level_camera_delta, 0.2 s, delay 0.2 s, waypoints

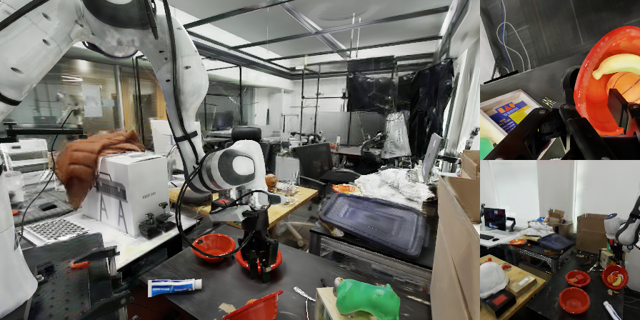R 49 400 512, 8 92 -39, -56 37 74, 40. Camera 577, 0 20 98, 100 0 0

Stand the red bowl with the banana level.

R519503506501497496501
